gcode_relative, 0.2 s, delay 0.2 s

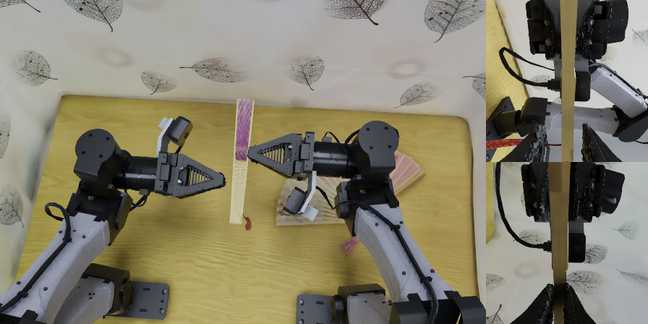R 235 -25 258, 1 100 -1, -19 1 98, 10. L 188 35 247, -1 -100 0, -20 0 98, 26. Camera -16 -22 876, 35 2 -93, 7 -100 0

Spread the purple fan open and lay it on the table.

T1 G91 G1 X0.0 Y0.0 Z0.0 A0.0 B0.0 C0.0 S0.0
T2 G91 G1 X-0.3 Y-3.0 Z0.2 A0.0 B0.0 C0.0 S25.8
